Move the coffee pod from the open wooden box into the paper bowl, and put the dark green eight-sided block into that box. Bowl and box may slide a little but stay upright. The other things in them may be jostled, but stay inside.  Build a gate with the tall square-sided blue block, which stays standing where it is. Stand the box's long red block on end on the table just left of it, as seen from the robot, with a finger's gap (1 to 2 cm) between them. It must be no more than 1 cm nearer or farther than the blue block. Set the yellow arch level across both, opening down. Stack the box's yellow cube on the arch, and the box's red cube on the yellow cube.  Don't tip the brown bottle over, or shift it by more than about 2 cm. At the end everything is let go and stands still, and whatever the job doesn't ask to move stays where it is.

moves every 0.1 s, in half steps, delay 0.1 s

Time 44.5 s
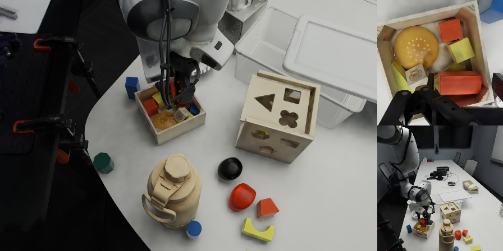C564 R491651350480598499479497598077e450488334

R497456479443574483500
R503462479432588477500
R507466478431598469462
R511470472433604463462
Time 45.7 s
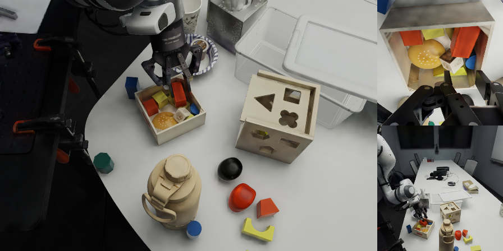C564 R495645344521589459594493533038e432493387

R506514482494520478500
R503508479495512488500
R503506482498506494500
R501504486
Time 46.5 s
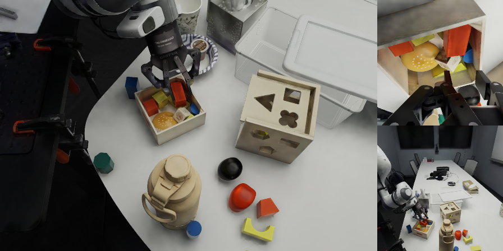C564 R496646342526586455595484525038e428500397

R497504497
hold
hold
hold
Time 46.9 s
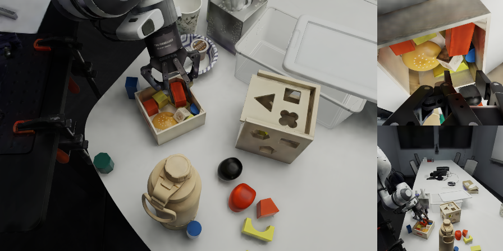C564 R496647342526585455595484526038e428501398

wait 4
R498510504
R497518508
R496528511
R498536510
R504536507
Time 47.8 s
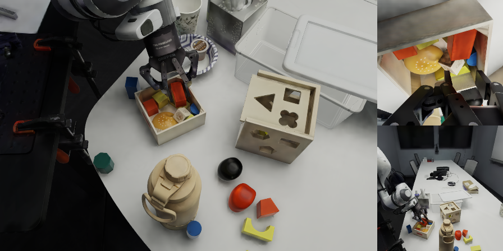C564 R495649343526586455596485525038e428503399

R508536503
R510534499
R510532499
R507530502501498502500
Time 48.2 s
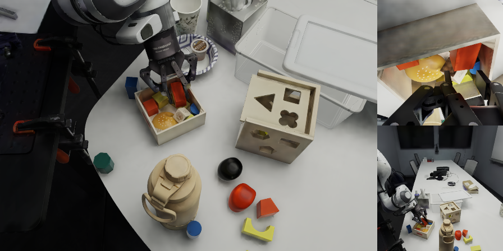C564 R495653344526585454595484526038e429506400

R502526506501498504500
R500520513501498507500
R497516518499498508500
R497510518499498508500
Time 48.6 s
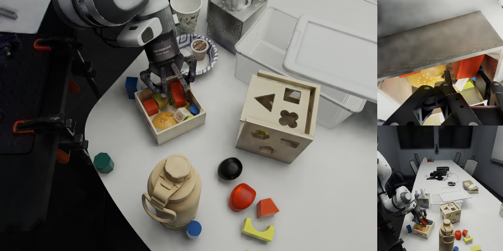C564 R495655345526585455595485527038e429508401

R495506515498498510500
R496504511498498510500
R498500507499500508500
R500498506499500508500
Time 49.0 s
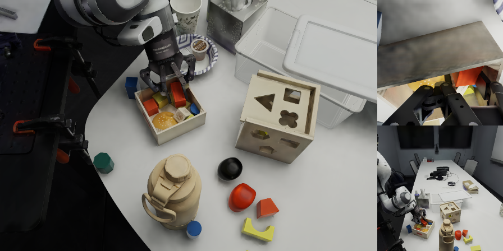C564 R494657347525586455595487527038e429508401

R500498503499500508500
R500496503499500508500
R500496503501500507500
R500496503500498506500
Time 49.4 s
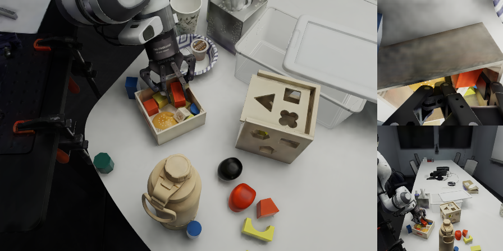C564 R494657347524586454596488527038e429508401

R501496502
R501496502
hold
hold
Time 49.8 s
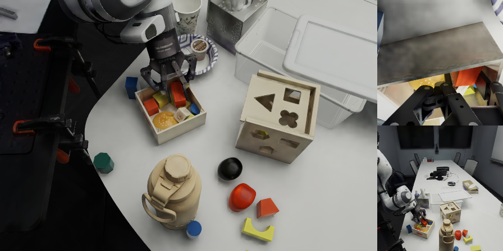C564 R494656347522586454596490527038e430506399

hold
hold
hold
R500502500500500500461
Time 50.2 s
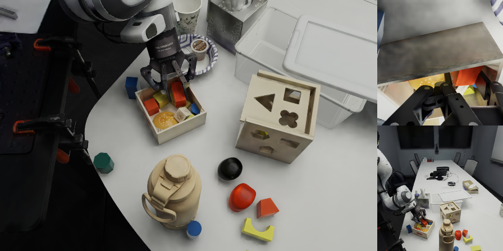C564 R494656347522586454596490528038e430506399

R500502500500500500461
R500502500500500500464
R499502498500500500471
R499502498500500500471
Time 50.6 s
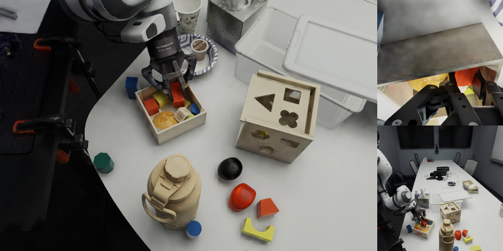C564 R494656347522586455596490528028e430505399

R499502498500500500471
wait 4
R497488497
R496474495
R496448493
R494424490
R491408489
R483402493498498501490
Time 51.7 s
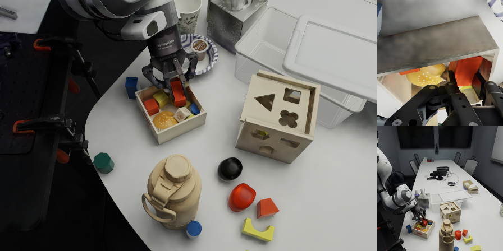C564 R495651346523586454595489528028e428502398

R474418504492484512490
R468438512486470520490
R460452527475450538490
R456460538467432547490
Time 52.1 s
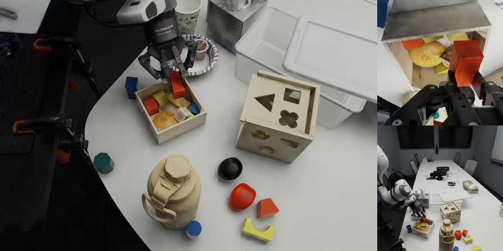C564 R493642347521585452591500541028e424493395

R451464550460420558490
R452468560458412565490
R451476566456410572490
R454480566458408576490
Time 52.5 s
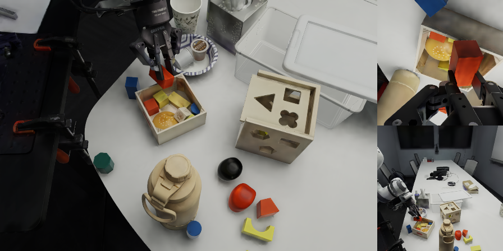C564 R485639355517580443561537570028e419488394

R456486562459410581490
R459492557461412584490
R460500548461416587490
R462506541461418589490
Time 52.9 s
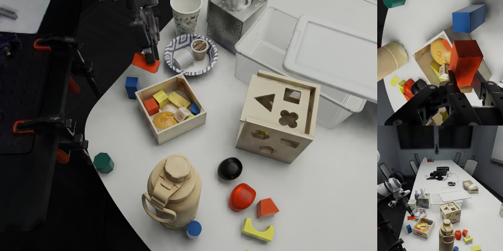C564 R477639364514573433503567574028e418486393

R462514536462420594490
R461522531463422595490
R463534524463424598490
R463544516464426600490
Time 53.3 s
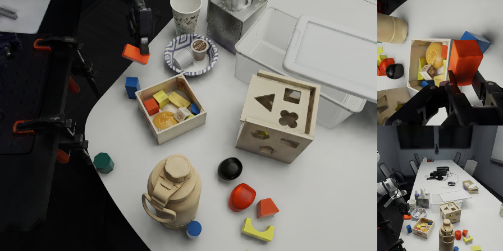C564 R471639370510566426444565551028e422489393

R464556507464428602490
R464566502466430604490
R469570495467438597490
R472572489469446590490
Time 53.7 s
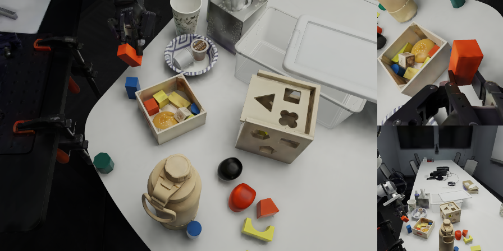C564 R465646371507558419406531514028e427496395

R481566487476460571490
R485560489482470555490
R492554491488482535490
R495548494492490518490
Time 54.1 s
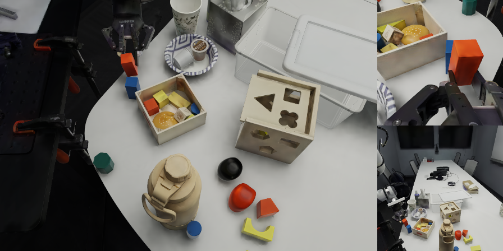C564 R462654369505552415400500495028e432505397

R497544497494496508490
R496542498495498504490
R496538498
R496536498
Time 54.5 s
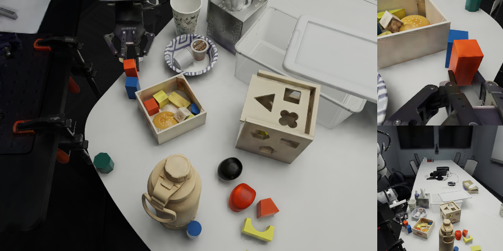C564 R463658369504551414400497493028e434510398

R495528497
R495522497
R495516497
R495514497
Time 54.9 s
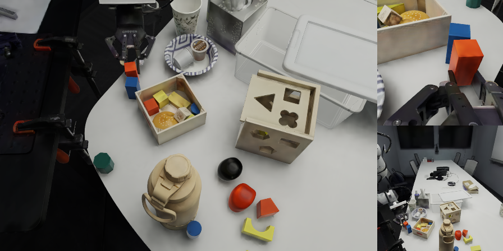C564 R463660369504551414400497493028e434513399

R495512497
R495510497
R497508497
R499504498
